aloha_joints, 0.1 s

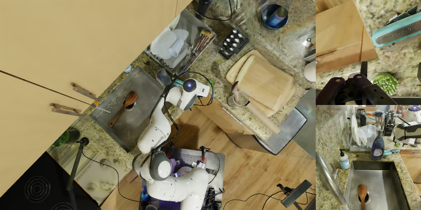R joints -102 -54 102 -121 51 134 31, 603 3 252, 18 -29 -94, 84 54 0, 67. Camera 299 228 1504, 13 2 -99, 12 -99 -1
[-1.775, -0.943, 1.781, -2.113, 0.887, 2.344, 0.537, 0.76]

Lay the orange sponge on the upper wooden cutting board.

[-1.679, -0.918, 1.752, -2.176, 0.885, 2.341, 0.548, 0.76]
